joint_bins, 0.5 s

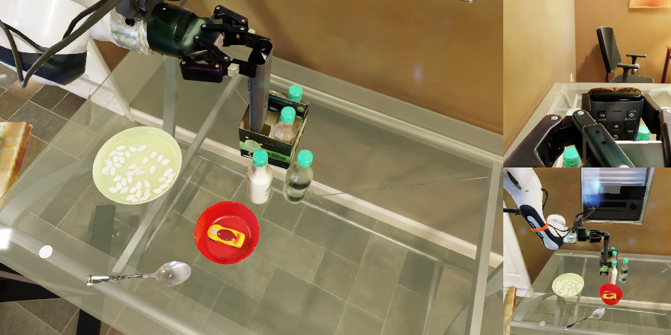R joints 8 21 25 -125 -123 104 -34, 670 179 275, 91 -41 -1, -41 -91 -1, 51. Camera 639 -186 633, 3 45 -89, 100 -7 0

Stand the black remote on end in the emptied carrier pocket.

132 144 124 132 122 119 136 33
